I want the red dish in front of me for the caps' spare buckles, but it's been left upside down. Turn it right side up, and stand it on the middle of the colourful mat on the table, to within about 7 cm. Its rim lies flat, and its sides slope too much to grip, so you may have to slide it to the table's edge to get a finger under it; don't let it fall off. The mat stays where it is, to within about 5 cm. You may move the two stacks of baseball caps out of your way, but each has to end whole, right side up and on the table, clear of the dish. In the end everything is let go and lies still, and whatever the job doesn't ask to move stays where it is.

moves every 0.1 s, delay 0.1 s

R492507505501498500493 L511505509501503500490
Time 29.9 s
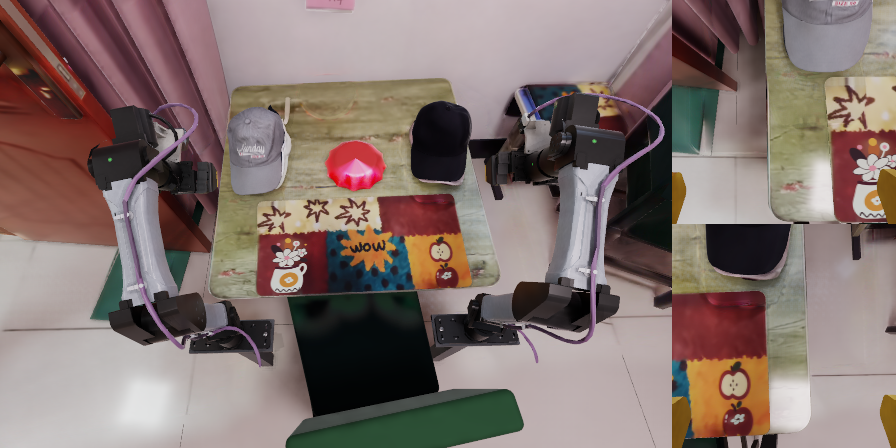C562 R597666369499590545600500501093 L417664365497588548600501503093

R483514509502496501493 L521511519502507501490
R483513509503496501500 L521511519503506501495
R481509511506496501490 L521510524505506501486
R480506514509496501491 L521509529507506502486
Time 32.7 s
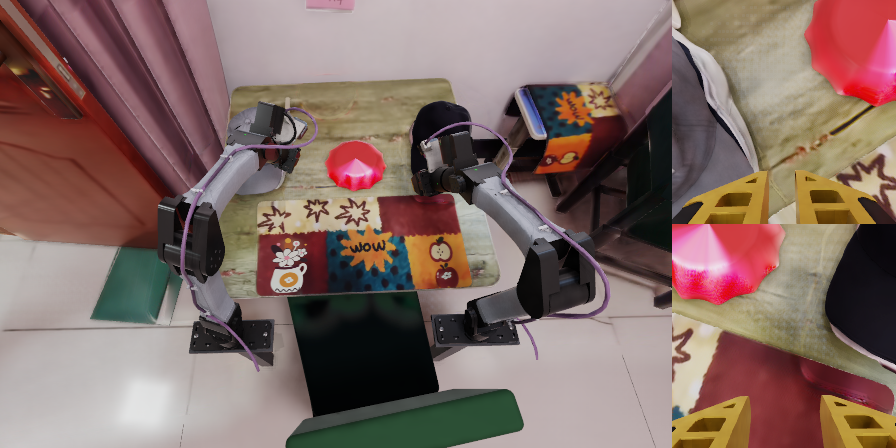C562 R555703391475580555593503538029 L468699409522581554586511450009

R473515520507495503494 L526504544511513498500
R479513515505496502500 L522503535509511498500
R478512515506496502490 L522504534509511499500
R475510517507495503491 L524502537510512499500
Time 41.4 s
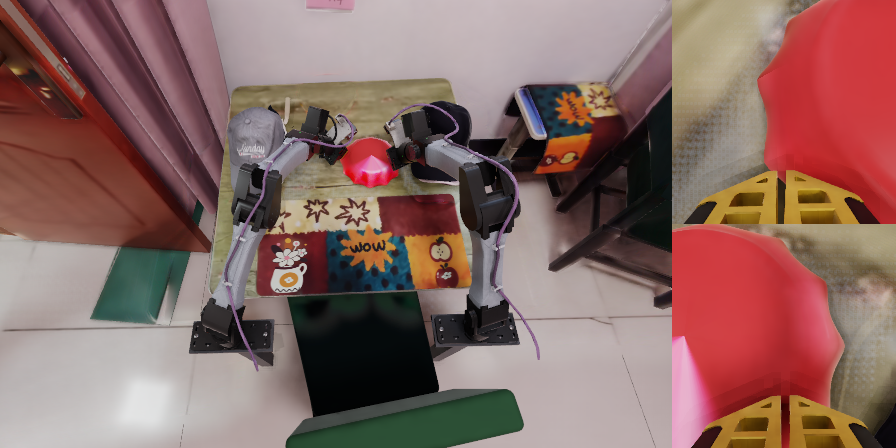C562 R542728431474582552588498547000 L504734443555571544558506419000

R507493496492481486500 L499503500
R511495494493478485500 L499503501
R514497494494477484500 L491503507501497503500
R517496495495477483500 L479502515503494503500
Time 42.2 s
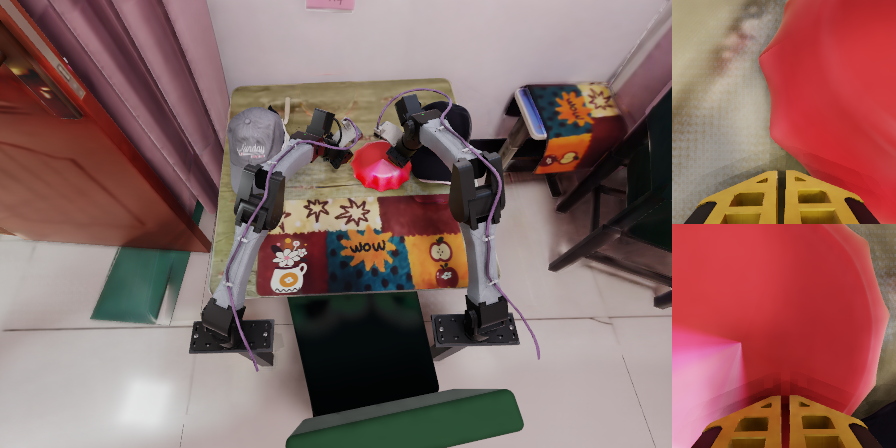C562 R543728427483595527560488579000 L507735440557572540556502417000

R526503496495479479500 L497498508503498501500
R523510497494479480500 L503498504
R521515498494481480500 L505497503
R520519498494484482500 L505497503
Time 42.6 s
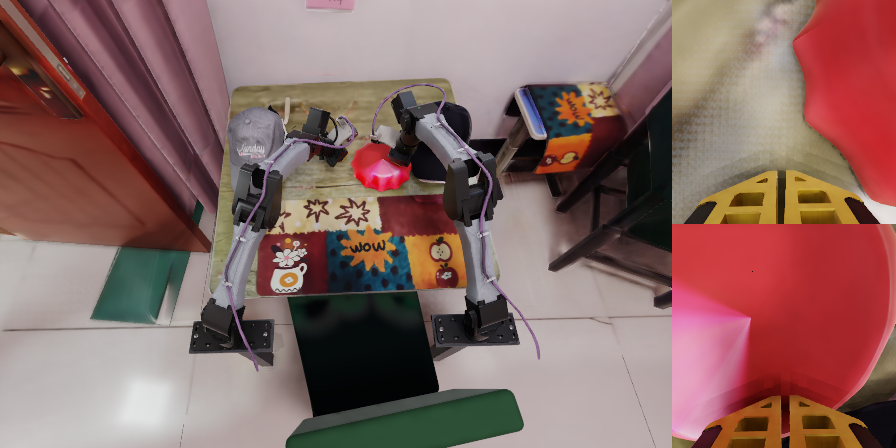C562 R545728427492597521542484590000 L504736441554573542558504418000

R520522498495490486500 L504497503
R520525498496494490500 L503498503
R520528498496497492500 L502499502
R519530498495498493500
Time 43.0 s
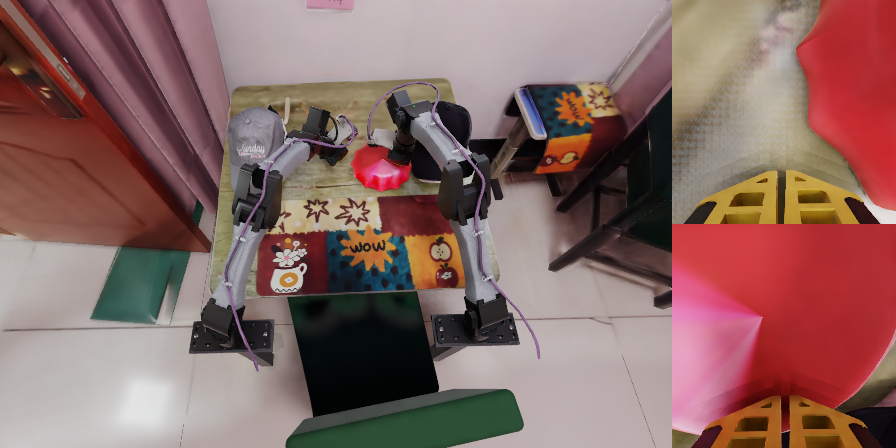C562 R545728427497598521534482592000 L505735442555572543558505418000

R519533498495499493500 L501502500
R519536498495499493500 L501502499
R519536498495499493500 L501502499
R519536498495499494500 L501502499
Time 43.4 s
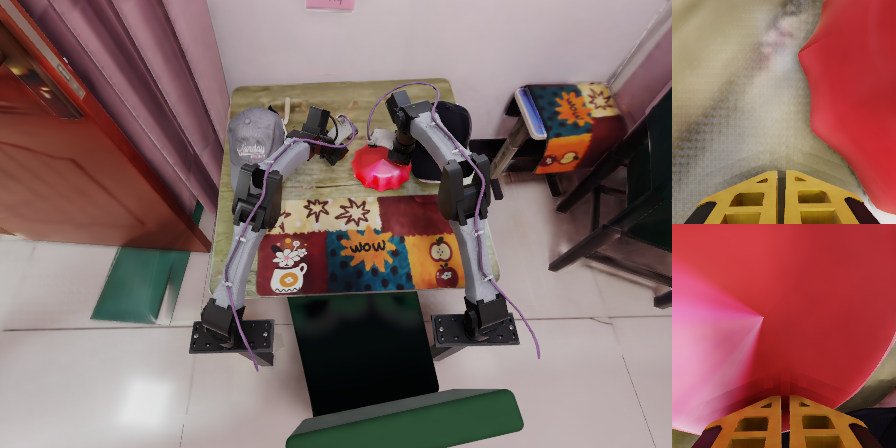C562 R545728427497598521533481593000 L505734443555571544558506419000

R520536498495499494500
R520536497495499494500
R520536497495500494500
R519536498495500494500
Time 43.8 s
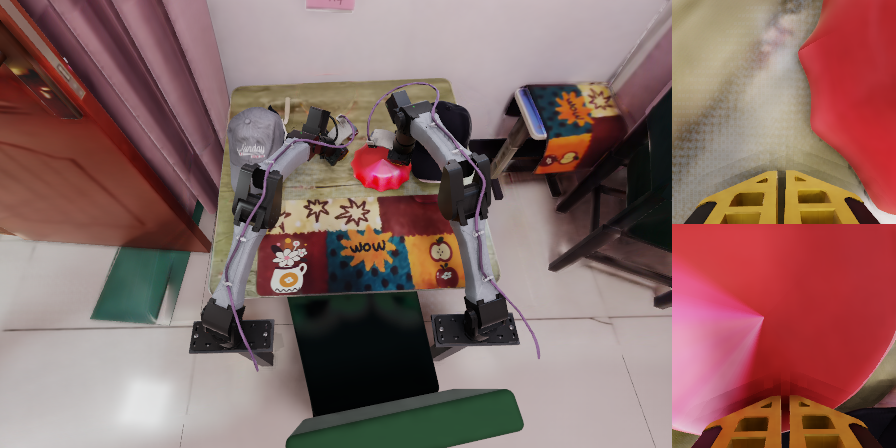C562 R545728427497598521532481593000 L505735443555571544558505418000

R519536498494500494500
R520536498494500494500
R519536498494500494500
R519536498494500494500
R519536498494500494500
R519536498494500494500
R519536498494500494500
R519536498494500494500
R500500500500500500500
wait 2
R502501500
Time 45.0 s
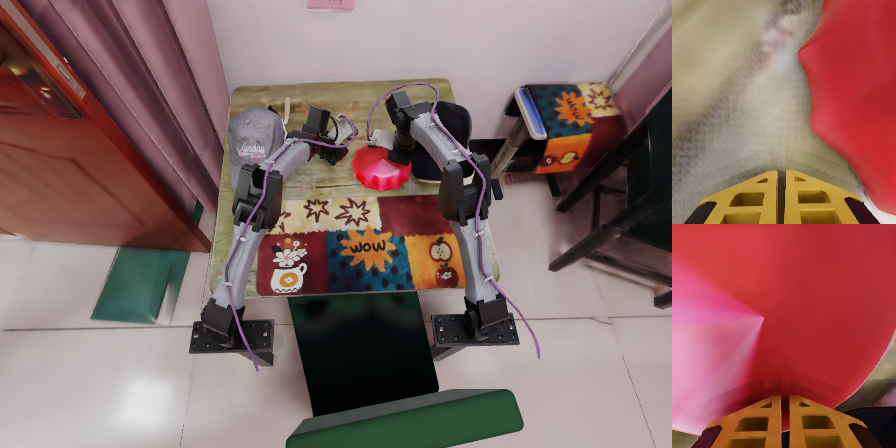C562 R545728427498598522532480593000 L505735443555571544558505418000

R502502500
R498507500 L495496501500502500500
R495513500501500501500 L491492503501503500500
R485514499503500503500 L484488506502505501500
R475516498504500504500 L478488505501507502500
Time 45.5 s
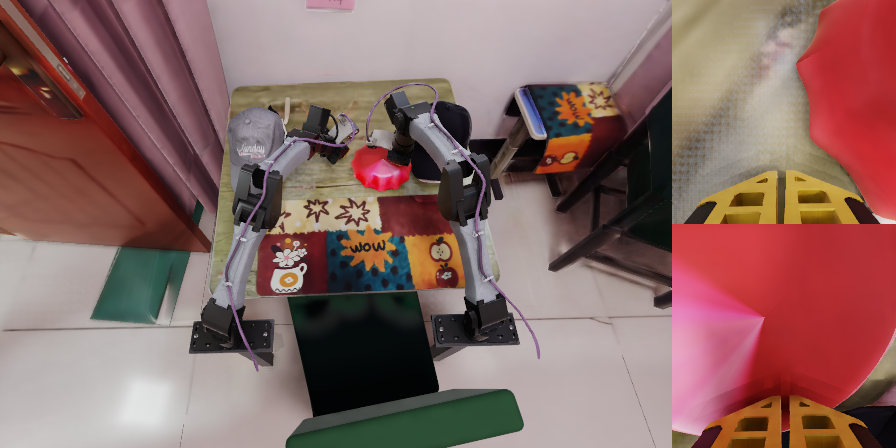C562 R545728427499597523532479592000 L506732443557570544556507417000

R461516498506500506500 L469493508501507502500
R452516497506499508500 L463500508500508502500
R449516495506499509500 L464508505499508503500
R454516495505499510500 L470511502498509503500
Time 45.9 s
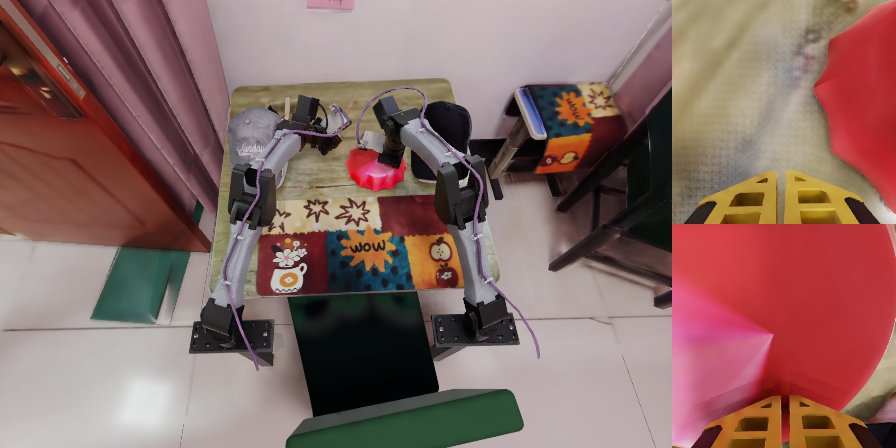C562 R536728427499595531532471590000 L499727448559567545550512414000

R462516495503499510500 L478510498497508503500
R469516496502499509500 L482507497498508502500
R473515495500499508500 L483507496497507501500
R476515494499499508500 L482507497497506501500
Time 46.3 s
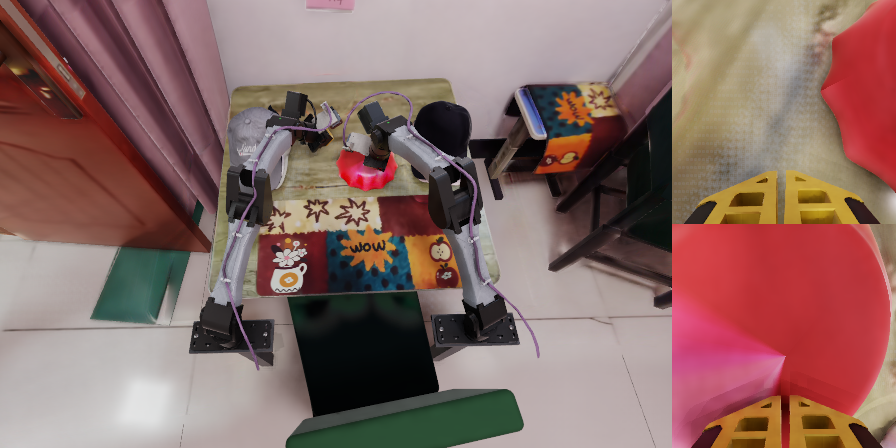C562 R527728427495592539534465587000 L493727451561567542544515411000

R478515494499499507500 L481508497497504501500
R483515495498499506500 L483509495496503501500
R485514495498498505500 L487509494495502501500
R485513495498498505500 L491507494496502501500
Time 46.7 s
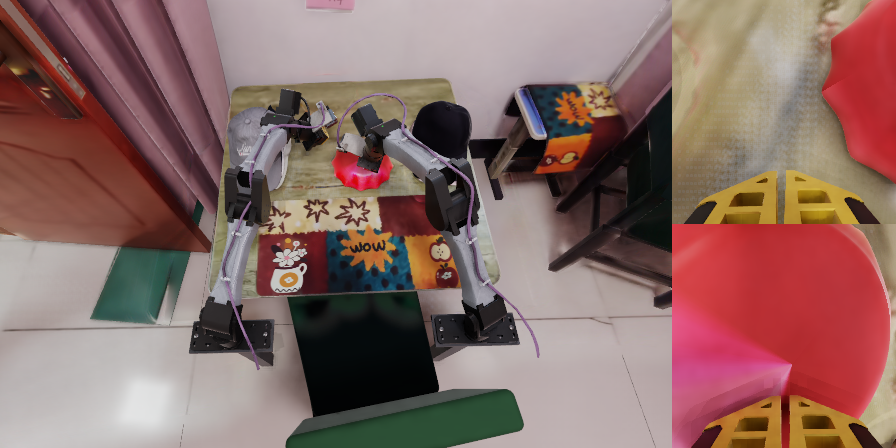C562 R521728426492591541535464587000 L490727452562567540540517410000

R486512496498498505500 L493507494496501500500
R487512497498499505500 L493508493495501500500
R490512498498499504500 L492507494495500500500
R493512498498499504500 L492507494495500500500
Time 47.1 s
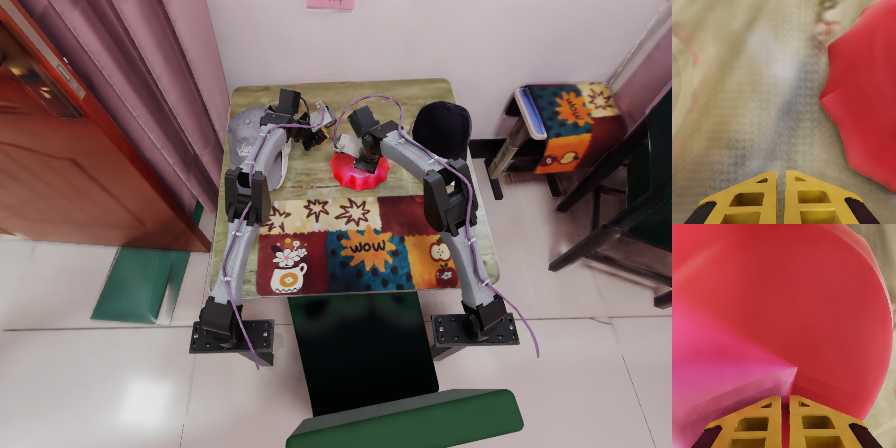C562 R519728426491591541535464587000 L490727452563567539538517409000

R494512499498499503500 L493506496496499500500
R495512499498499503500 L495505497
R495512499498499503500 L497504498
R496512499498499503500 L499504497
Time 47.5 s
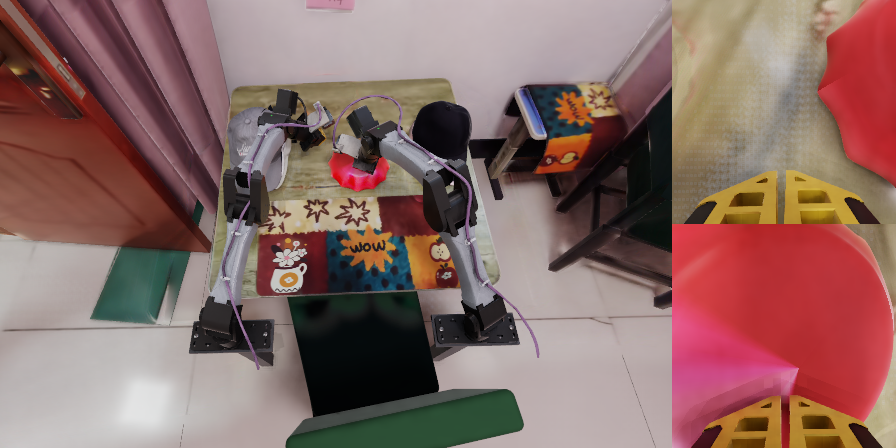C562 R518728425491591541535464587000 L488728451563568538539515409000

R496511499498499503500 L500503498
R498511498 L500502498
R499511498
R501512497 L501497501
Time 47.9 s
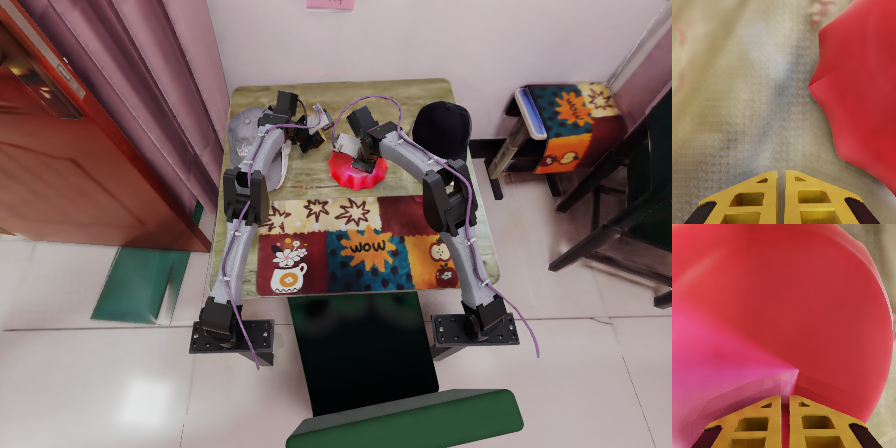C562 R517728426488590542536464586000 L488730450562569536539513409000

R501511497 L501494502
R501512497 L501493502
R502511497 L501493502
R502511497 L501493502
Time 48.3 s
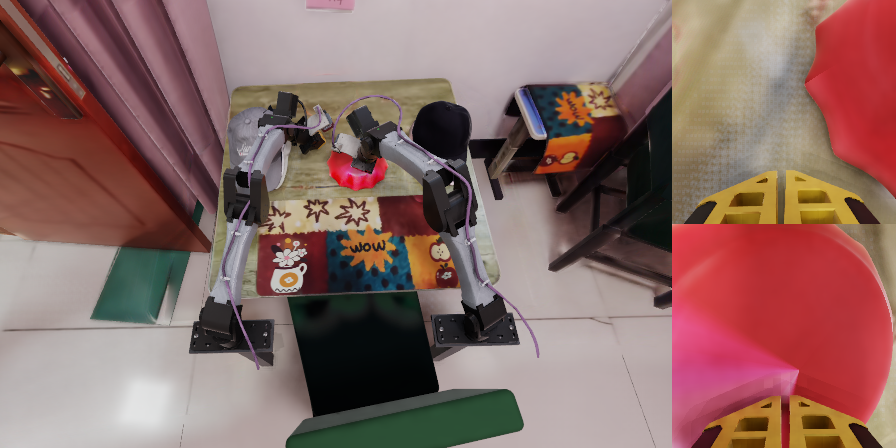C562 R517728426488590542536464586000 L488731450562569536539512409000

R502497498496500499500 L502494499500499500500
R502482500495500498500 L502495496498497500500
R501479501495500498500 L502495495498497500500
R514475497493500496500 L503491493497494500500
R528469494492501494500 L504480494499492500500
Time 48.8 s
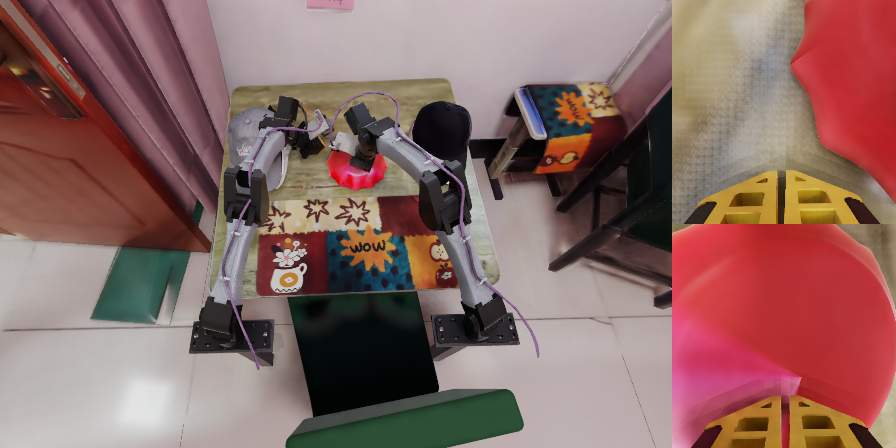C562 R515728426488592537535469588000 L487736447562572532540507409000

R542470494491502492500 L504477494500491500500
R553473496492502492500 L506477496500491501500
R555477499494502492500 L507478500502492501500
R556485500494501492500 L506479500502492501500
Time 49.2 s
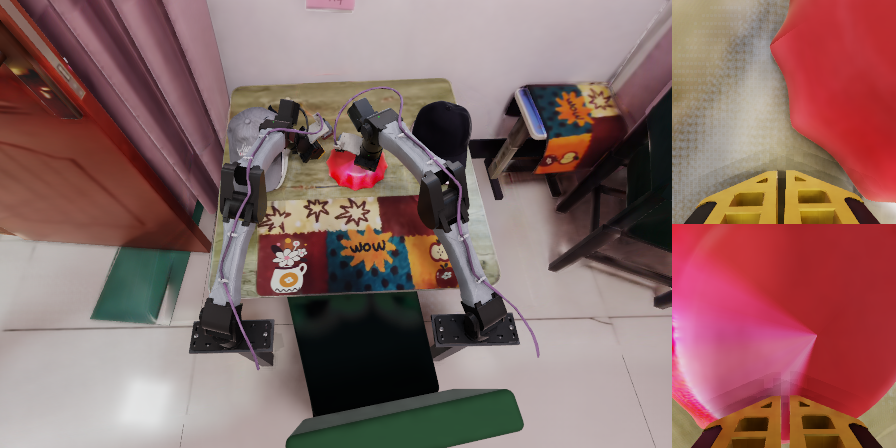C562 R522727422493596526534478591000 L487736443559575530546500411000

R553490499495500492500 L505481497500491501500
R544491498496499493500 L504480499501492501500
R535496499498499494500 L505481501503493500500
R527494503501499496500 L505484503504494500500
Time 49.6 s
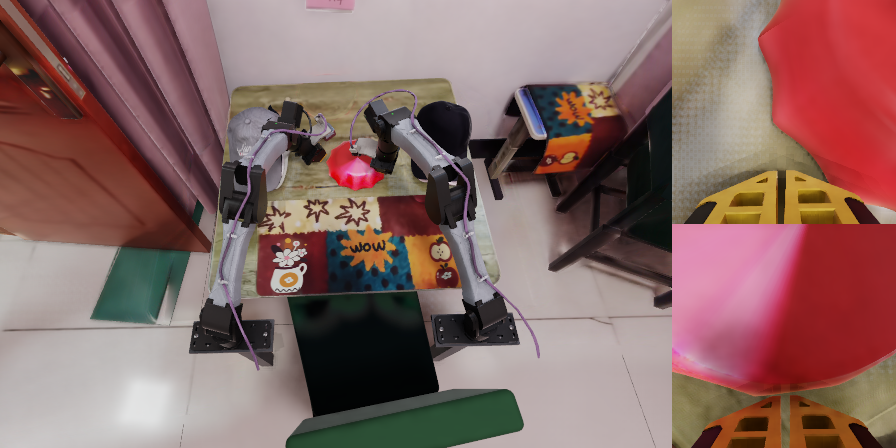C562 R534732420500599515535486593000 L488736440557577530551496414000

R521495506503499497500 L505486504504495500500
R516491512506499499500 L505487505505497501500
R512487518508499500500 L505489505505498501500
R511489519509500500500 L504490504505498501500
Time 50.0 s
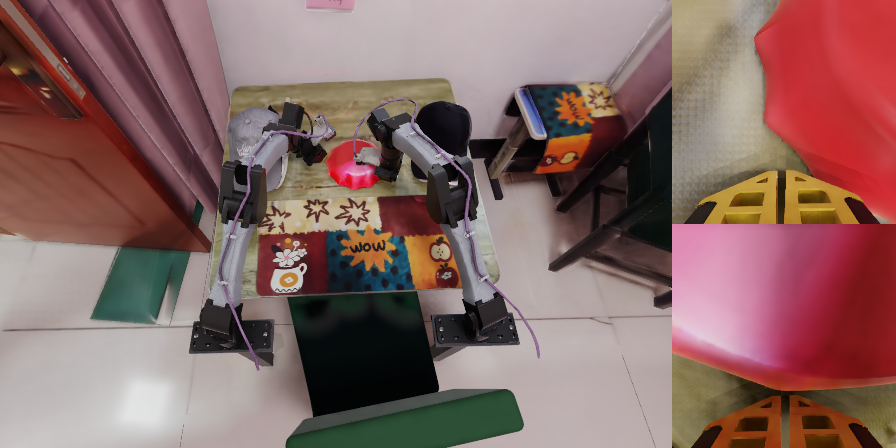C562 R537738416503600508533492594000 L488736440556577531554495416000

R511491519509500500500 L504491503504498501500
R511493519509500500500 L504491503504498502500
R511495519508500500500 L505493503504498502500
R511498519508500500500 L505496502503498502500
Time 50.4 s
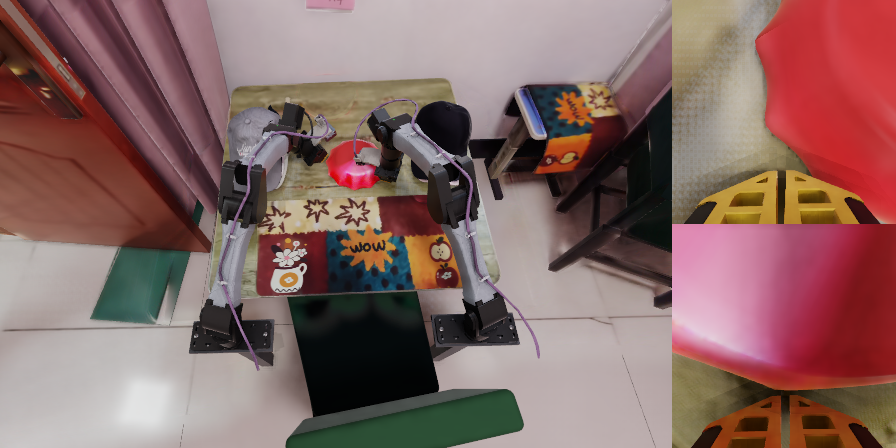C562 R537738416502600509533491594000 L489736440556576532554496416000

R510501519508500500500 L505497502503498502500
R510502519508500500500 L504498501503499502500
R510502519507500499500 L504498501502499502500
R510502519507500499500 L504498500502499502500
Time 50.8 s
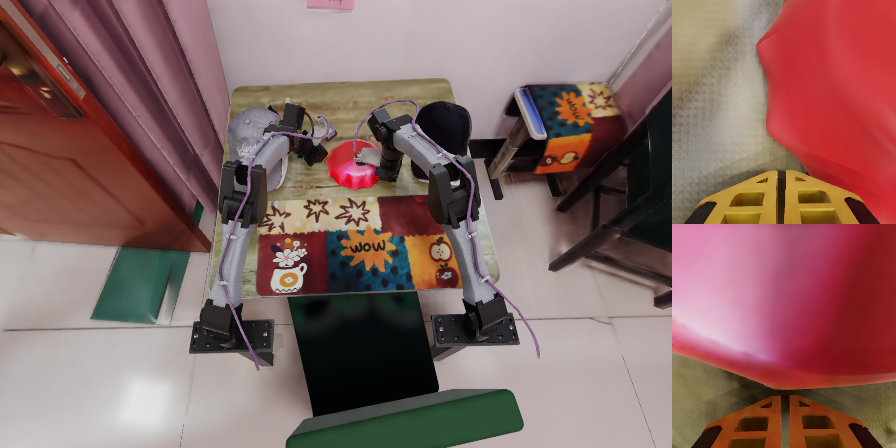C562 R537738416502600510533490594000 L489736440556576533554496416000

R510502519507500499500 L503498500502499502500
R510502519507500499500 L503498500502499502500
R510502519507500499500 L503498500502499502500
R510502519507500499500 L503498500
R510502519507500499500 L502498500
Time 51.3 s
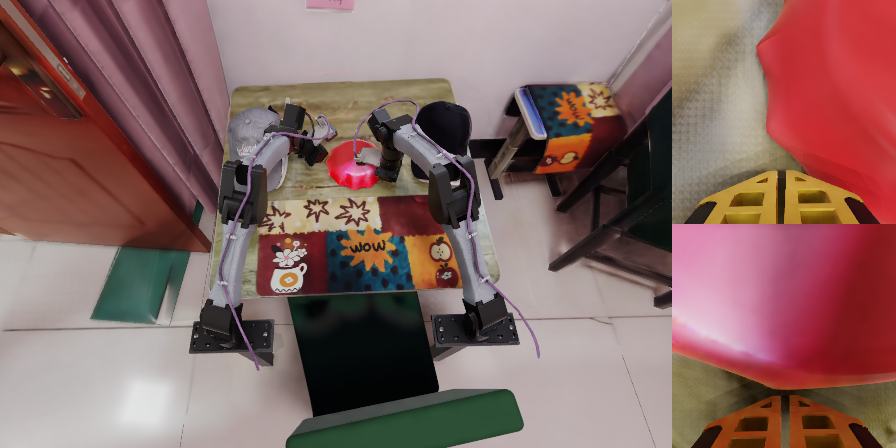C562 R537738416502600510533490594000 L489736440556576534554498416000

R510502519507500499500 L501498500
R510502519507500499500 L500498500
R510502519507500499500
R510502519507500499500 L500498500
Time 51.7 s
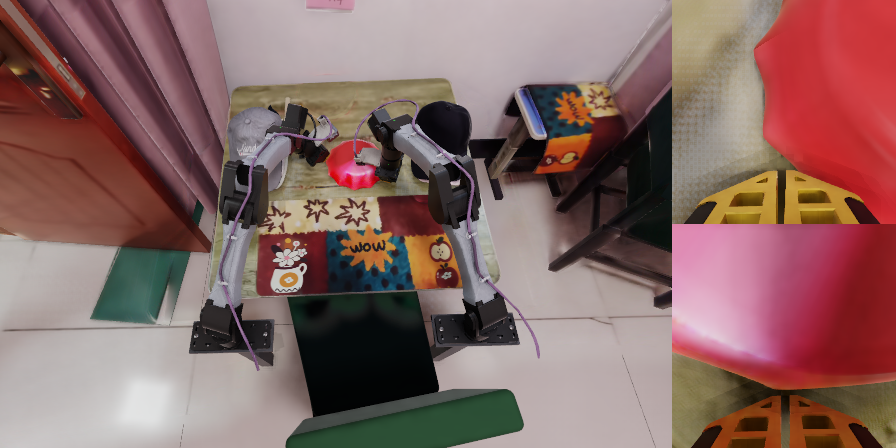C562 R537738416502600510533490594000 L490736440555576535555499416000

R510502519507500499500
R510502519507500499500
R510502519507500499500 L500498500
R510502519507500499500
R510502519507500499500
R510502519507500499500
R500500500500500500500 L500500500
hold
R503500502
R503500503
R501500503 L504501498
R500501504 L507502497
R500501505 L507502497
R498501505 L509502498
R497501506 L509503498
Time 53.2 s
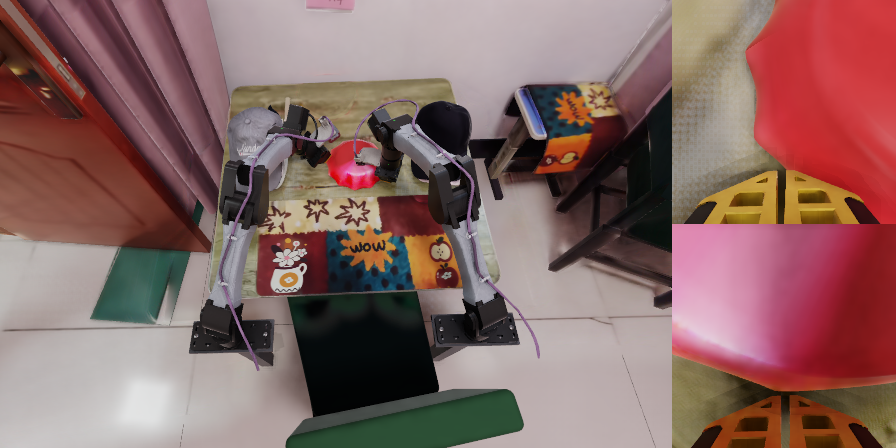C562 R537738416502600510533490594000 L491736439555576535555499416000

R495501507 L509504497
R494501507 L512504496
R493501507 L515504495
R493501507 L515505494
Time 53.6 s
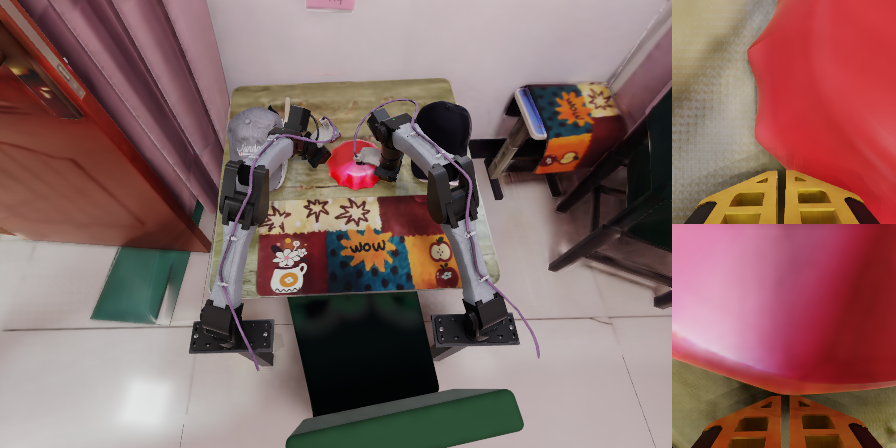C562 R537738416503600508534491594000 L491736439553576536556500417000

R493501507 L515505494
R493501507503499501500 L515505494499503498500
R493501507503499501500 L516505494499503498500
R493501507503499501500 L516505494499503498500
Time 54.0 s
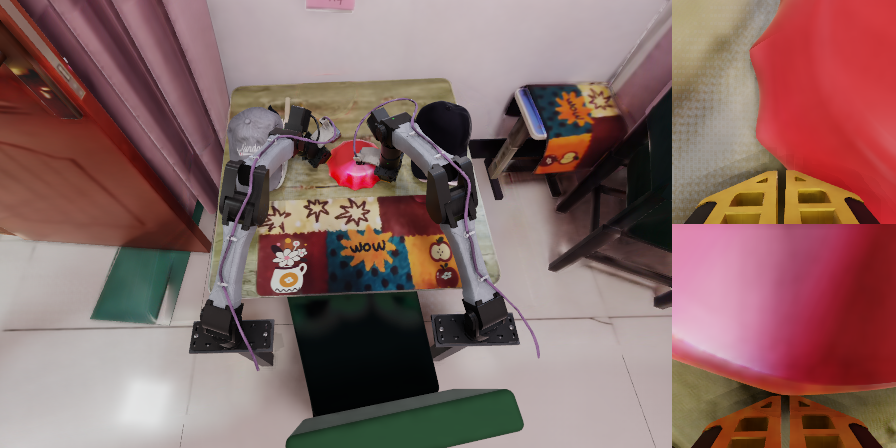C562 R537738416503600507534492594000 L491736439552577537557501418000

R493501507503499501500 L515505494499503498500
R493501507503499501500 L514505494499503498500
R493501507503499501500 L513505493498504498500
R493501507503499501500 L513505493498504498500
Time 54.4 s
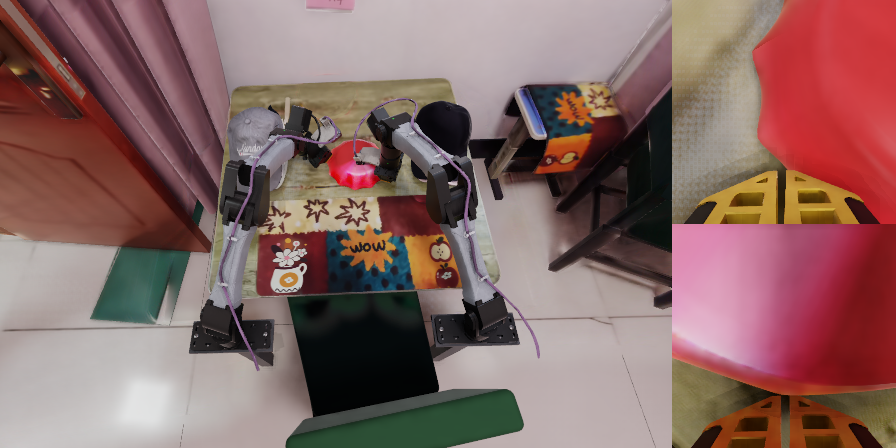C562 R537738416503600507535492594000 L492736440552576539558502418000

R493501507503499501500 L512505492497503498500
R493501507503499501500 L511505492497503498500
R493501507503499501500 L511505492497503498500
R493501507503499501500 L511505492497503498500
R493501507503499501500 L512505492497503498500
R493501507503499501500 L511505492497503498500
R493501507503499501500 L512505492497503498500
R493501507503499501500 L511505492497503498500
R493501507503499501500 L511505492497503498500
R493501507503499501500 L511505492497503498500
R492496509504499502500 L512505492497503498500
R491490510505499502500 L512505492497503498500
R491490510505499502500 L512505492497503498500
R490487511506499503500 L512506491497503498500
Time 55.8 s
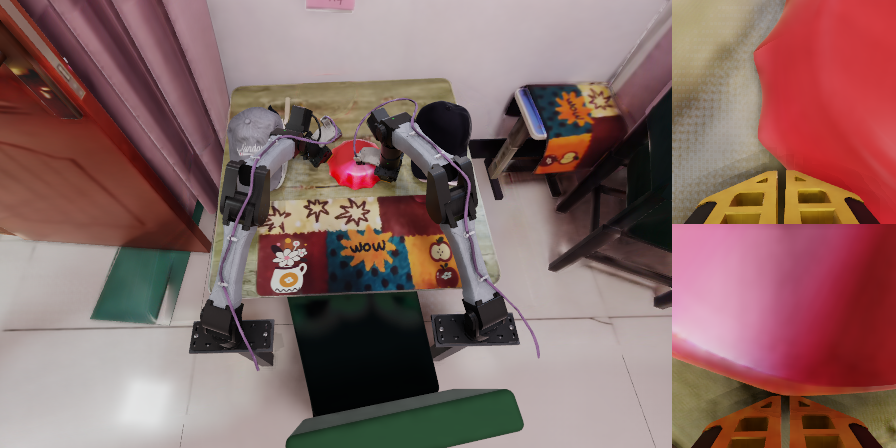C562 R537738416504600507535492593000 L492736440552576539558502418000

R489483512507499504500 L510506491497503499500
R488480514508498504500 L509507491497503499500
R488480515509498505500 L508507491496503499500
R487477516510498505500 L507508491496503499500
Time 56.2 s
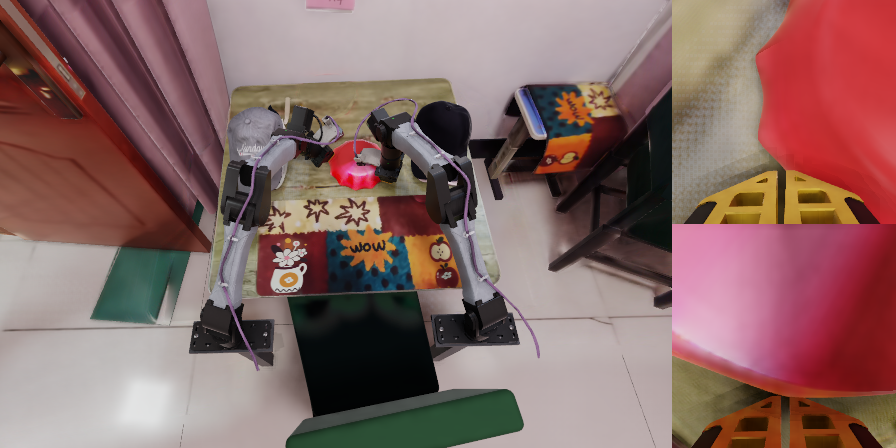C562 R538738415505600505535493594000 L493735440553575540557503418000

R486474517511498506500 L505508491495503499500
R486471518512498506500 L505508491495503499500
R486471518512498506500 L505508491496503499500
R486471518512498506500 L505508491496503499500
R486471518512498506500 L505508491496502499500
R486471518512498506500 L505508491496502499500
R486471517511498506500 L505508491495502499500
R486472517511498506500 L505508491496503499500
R487473517511499506500 L505508491496503499500
R489477516510499505500 L504509491496502500500
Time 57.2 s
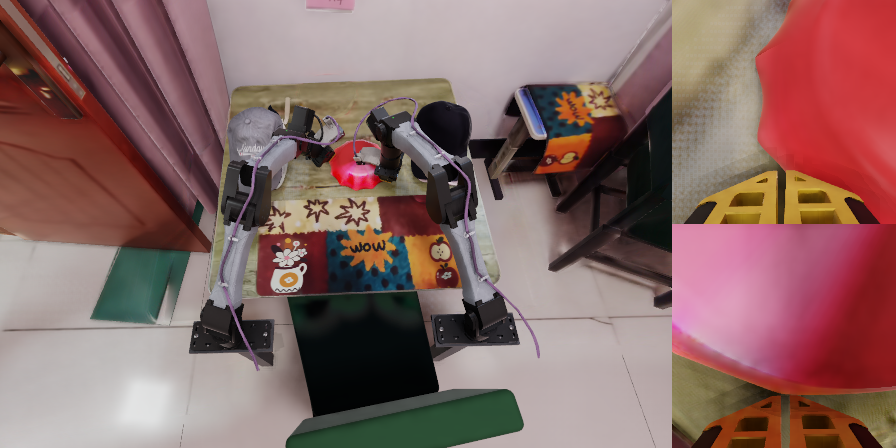C562 R537735415504600508534491594000 L494735440554575539557503418000

R494486513507500504500 L501509492496502500500
R497492511505500503500 L499510493496501501500
R499496508503500502500 L497510494496501501500
R500498506 L496510494496500501500
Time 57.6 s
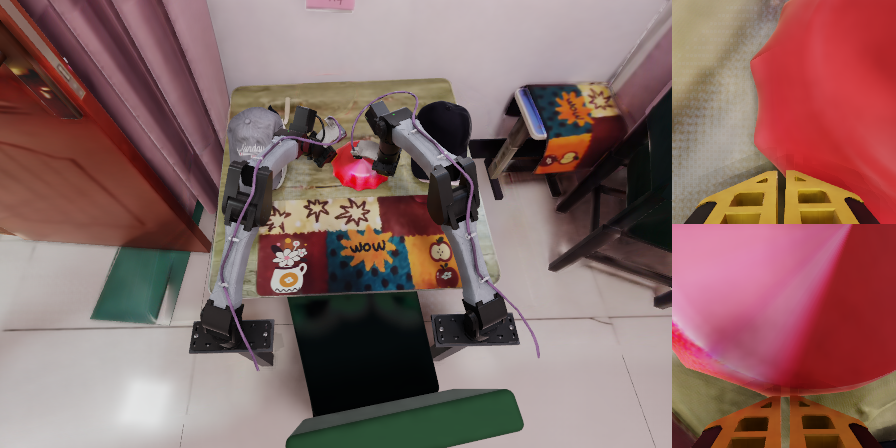C562 R534731418500599514534487593000 L496735439555574538556502417000

R501500505 L496510495496500501500
R503501503 L496510496496500502500
R504504500 L495510496497500502500
R504504500 L495509496497500502500
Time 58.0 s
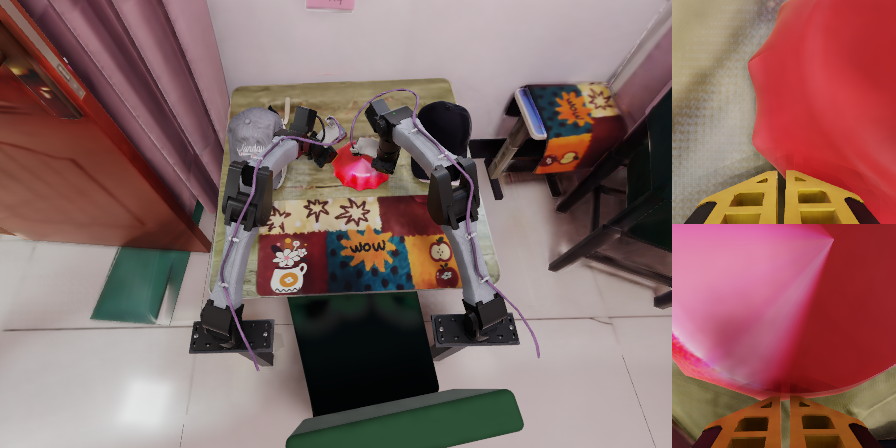C562 R534729419499599516534485593000 L496735439556574538555501417000

R504504500 L495509496497500502500
R504504500 L495509496497500502500
R504504500 L495509496497499502500
R503504500 L496509497497500502500
R503504500 L496509496497500502500
R503504499 L496508497497500501500
R503504499 L496509497497500501500
R503504499 L496509497497500501500
R503504499 L496508497497500501500
R503504498 L496508497497499502500
R503504498 L496508497497499502500
R502504497 L496508497
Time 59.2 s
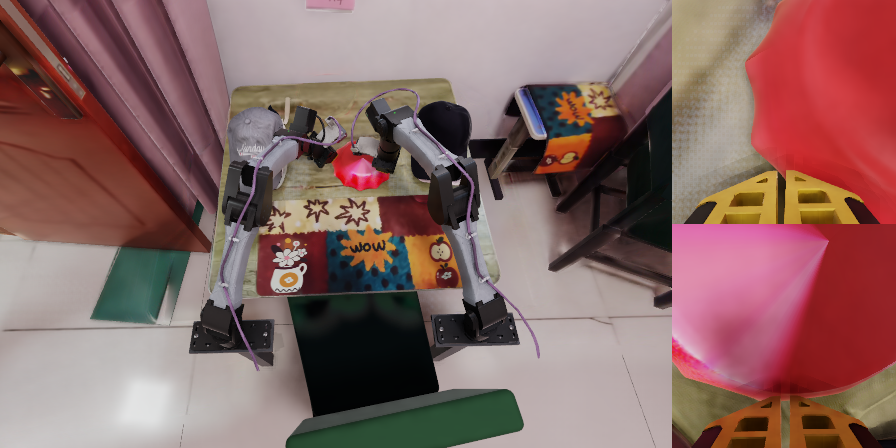C562 R534729420498599517534485593000 L496735439556574538555501417000

R502504497 L496508498
R502504497 L496508498
R502504497 L496507498
R502504496 L496507499
R502504496 L496507499
R502504496 L497507499
R502504496 L496507499
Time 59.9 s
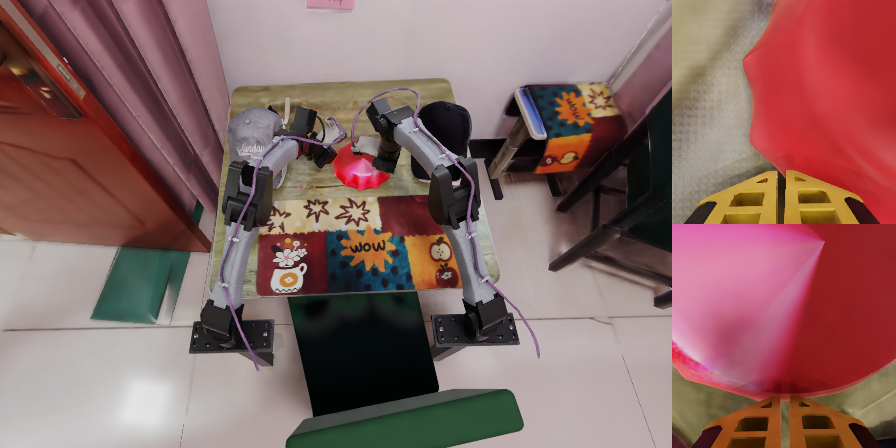C562 R534729420498599517534485593000 L496735438555575537555500417000

R502504496 L496507499
R502504496 L497507499
R502504496 L497507499
R503490499500502502500 L494490499497498502500
R505477501503504505500 L491473499496496504500
R507472509505505509500 L493461493496494505500
R507467517508507513500 L494449493499492505500
R504465521509507514500 L493444496503491504500
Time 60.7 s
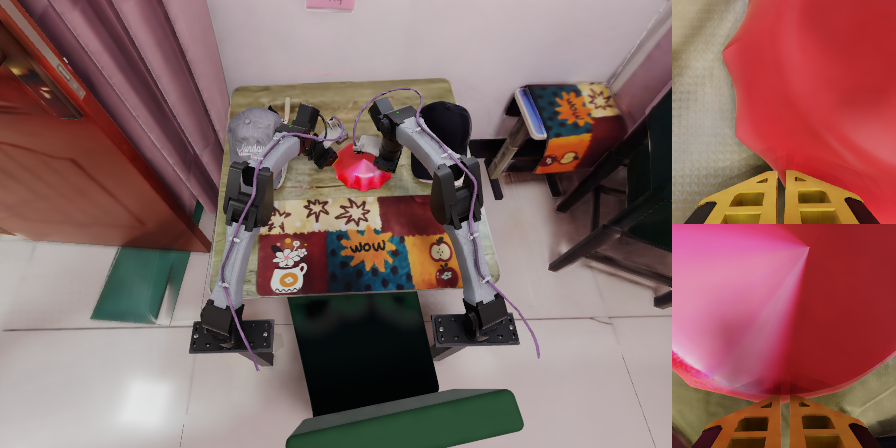C562 R534728421495598518536485592000 L497735432552581527555493416000

R506469526509508513500 L494440495508490503500
R507471528509508513500 L492438497514488503500
R507473532510509513500 L491441496516486502500
R506475534510509513500 L495442501520486501500
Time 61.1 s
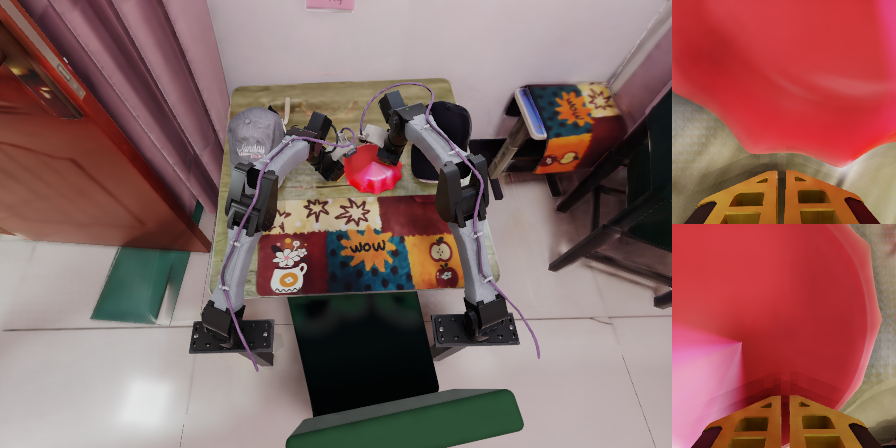C562 R535727428484595526543483589000 L501735416547587514555484418000

R506478535510509513500 L500444507522486500500
R505482536509508512500 L502444511524486499500
R504488528506507510500 L499444524525486498500
R505494528505507509500 L500444523525486497500
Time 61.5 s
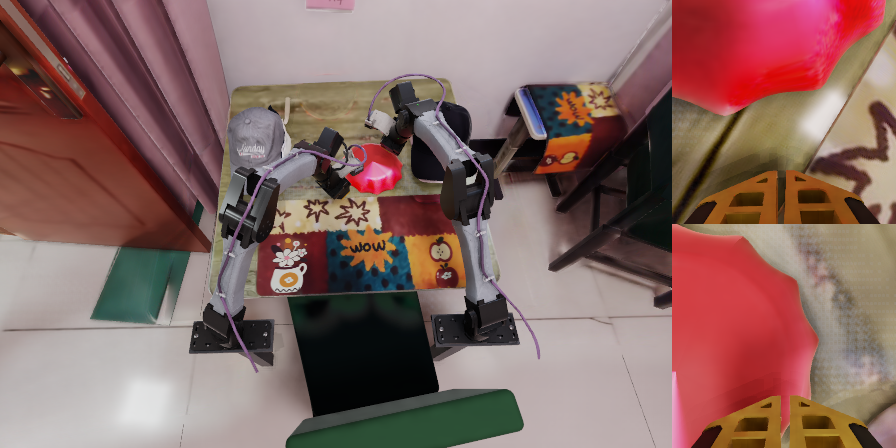C562 R536722438474589537550480584000 L504735400540591511557484419000

R506496527505507510500 L501445521525485496500
R506495532506508511500 L503447513524485497500
R507493528505507509500 L504446521524487495500
R507495525505507508500 L507446522524487494500
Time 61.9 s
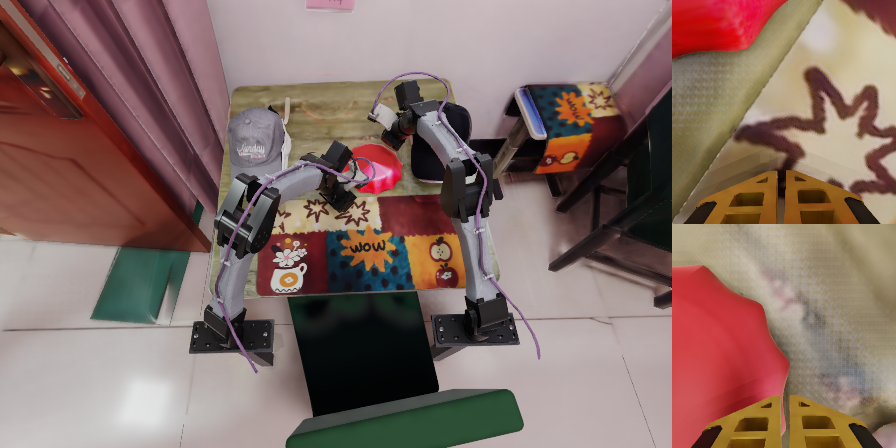C562 R537724447468584543557481580000 L508735387535593511560487421000

R505499519504506507500 L506447520524486494500
R504503518504505507500 L507450513523485495500
R505507514502505505500 L507449520523486494500
R507517508499504503500 L509455523523486493500
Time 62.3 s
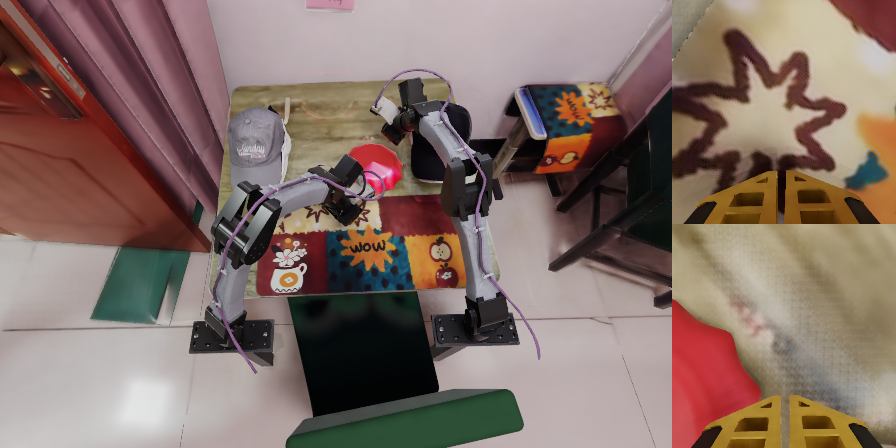C562 R536722452464580549559479578000 L510734378531594512562490422000

R508522503498504502500 L507462528523485492500
R507522501497504501500 L505467529522485492500
R507516501498504501500 L506464535522486491500
R507509504499503501500 L506466540522488490500
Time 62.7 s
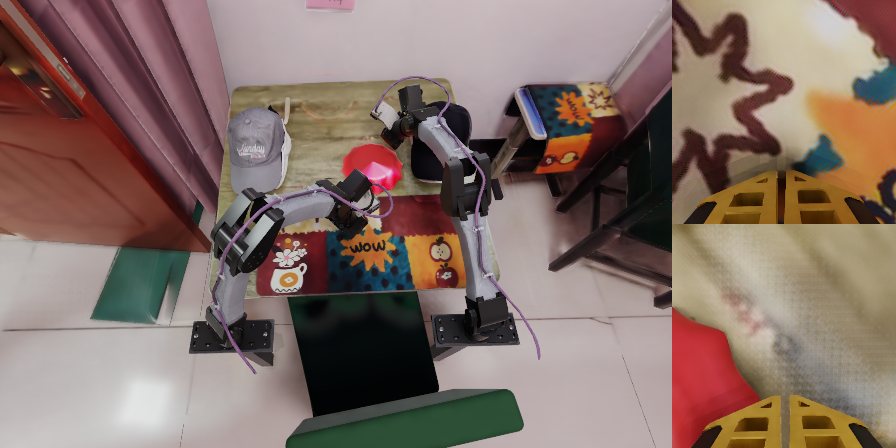C562 R536729452463579548560481577000 L511736371527595514564493424000

R507508503499503500500 L504470542521489490500
R507508502499503500500 L502474543520490490500
R507511501498503500500 L503477542519491490500
R508513500498503500500 L503480542519491491500
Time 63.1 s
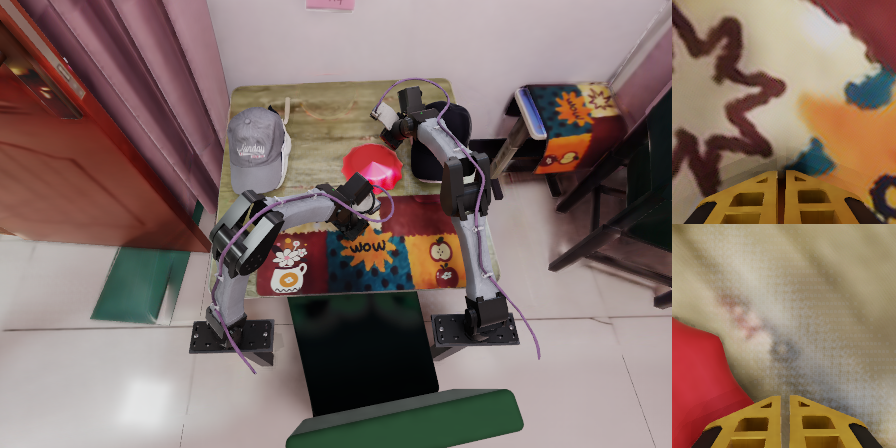C562 R536730453463578550561480577000 L512736371528594517566494425000

R507510500498503500500 L502483541518491491500
R507510500498503500500 L501485540517491492500
R507508501498503500500 L500488539516491493500
R507506501498503500500 L499488538516491494500
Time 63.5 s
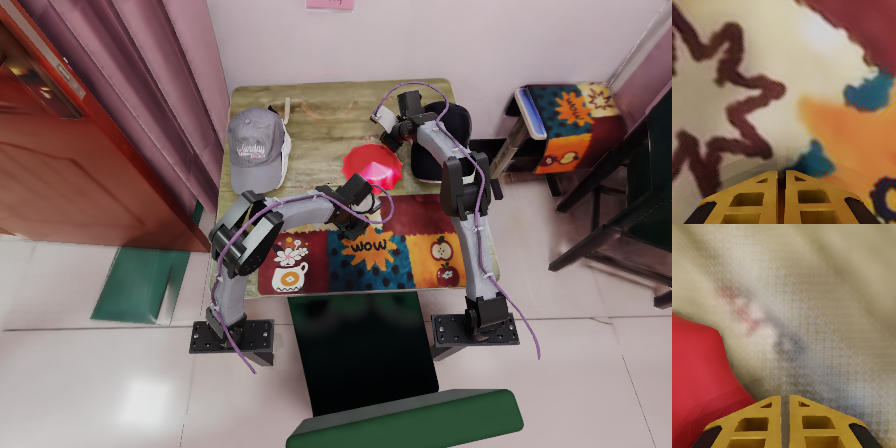C562 R536732452463579550561480577000 L513736372531593520566494425000

R507506500498503500500 L498489538515491494500
R507506500497503500500 L497489537515491495500
R507506499497503500500 L497488536514491495500
R507504500497503500500 L496489536514491495500
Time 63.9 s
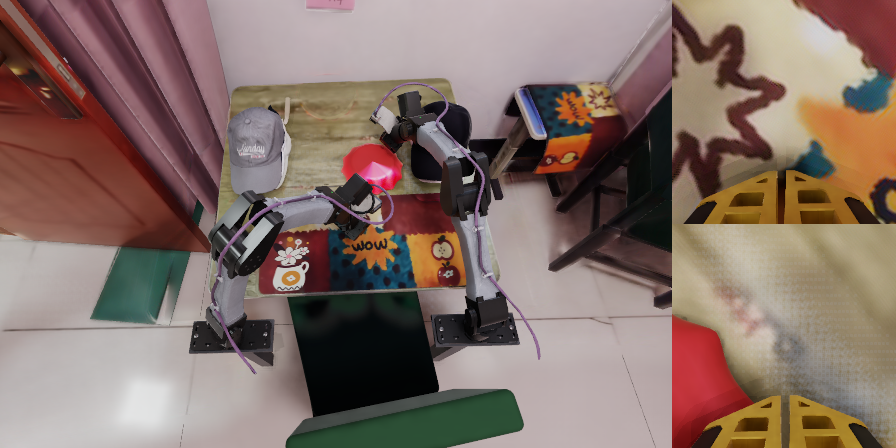C562 R536733453463578550561480577000 L514736372532592521566494425000

R507504500497503500500 L496488536514491495500
R507504500497503500500 L496489535514491495500
R506503500498502499500 L496489535514491496500
R504501499 L496489535514491496500
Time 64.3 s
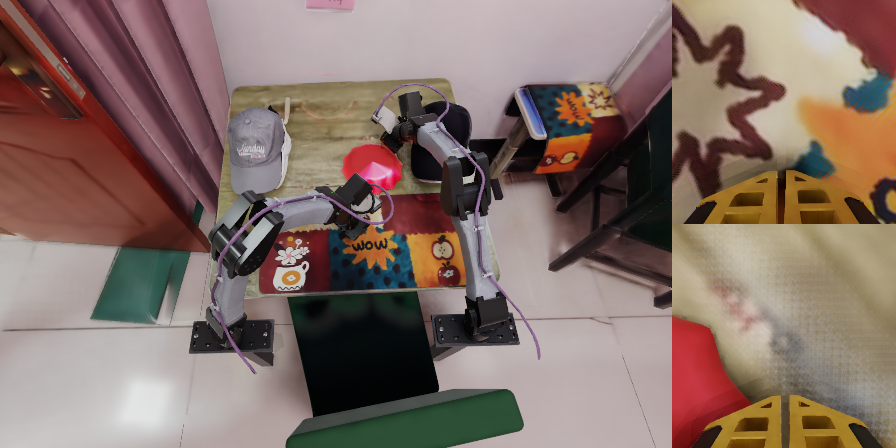C562 R537734453463579550562481576000 L514736372532592521566494425000

R502498499 L495489535513491496500
R501496499 L495489535513491496500
R500496500 L495489535513491496500
R501497500 L495489535513491496500
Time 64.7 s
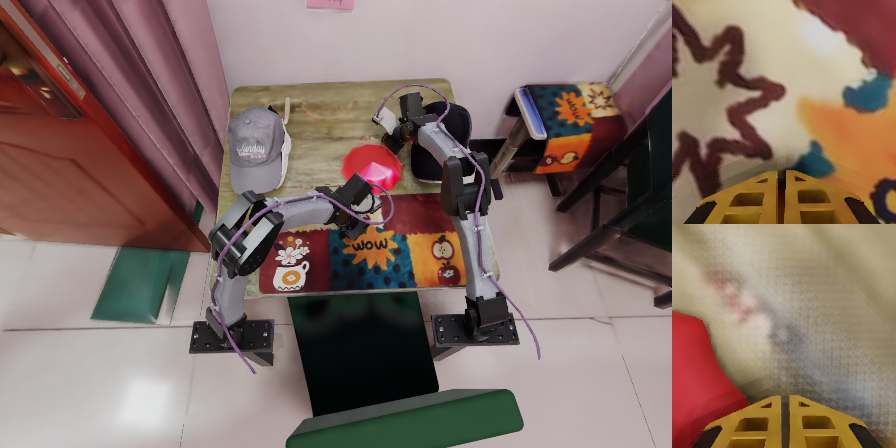C562 R538735452464579549562482576000 L514736372533592521566494425000

R500497501 L495489535513491496500
L495489535513491496500
L495489535513491496500
R501498501 L495489535513491496500
R501498501 L495489535513491496500
R501498501 L495489535513491496500
R500500500500500500500 L500500500500500500500
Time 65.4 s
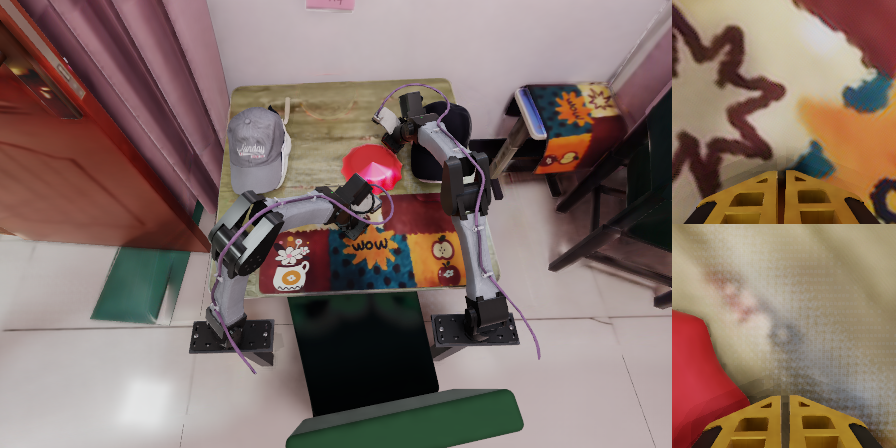C562 R538735452464580549563482576000 L514736372533592521566494425000

hold
L500499503
L497499506
L495499509502497500500
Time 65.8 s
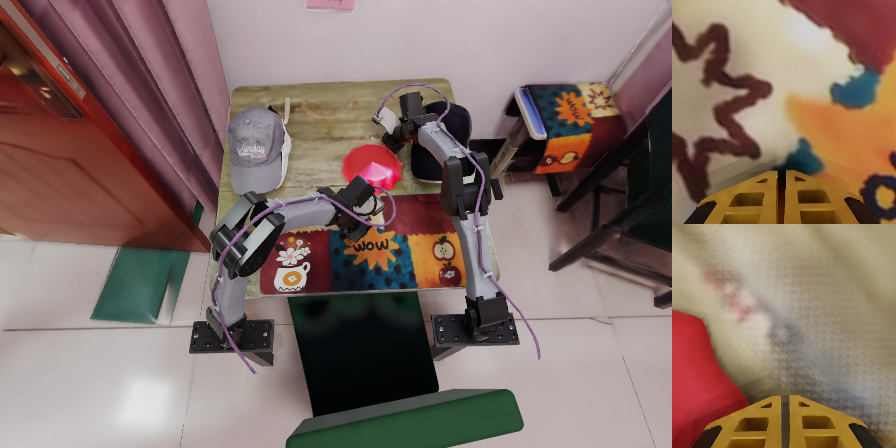C562 R538735452464580549563482576000 L515736371533592520564493423000

L494499510502497500500
L494499511502497500500
L494502511502497500500
R499500499 L494505511502497500500
R498500496 L494507511502497500500
R498500493 L494508511502497500500
R498500488 L494508511502497500500
R498498484 L494508511502497500500
